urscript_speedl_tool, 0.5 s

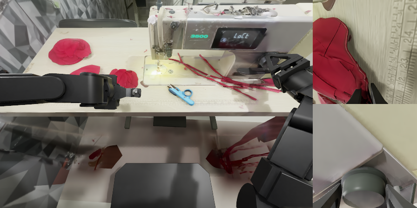R 368 288 323, -14 18 97, 70 71 -3, 51. L -152 374 264, 2 84 54, -3 54 -84, 10. Base. Camera 399, -1 86 50, 100 1 0

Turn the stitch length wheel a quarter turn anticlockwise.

speedl(in_tool([0.000, -0.001, 0.000, -0.10, 0.00, -0.34]), a=5) # right
rq_move(163) # right
speedl(in_tool([-0.001, -0.063, -0.052, -0.19, 0.03, 0.02]), a=5) # left
rq_move(254) # left
set_base([0.000, 0.000, 0.000])
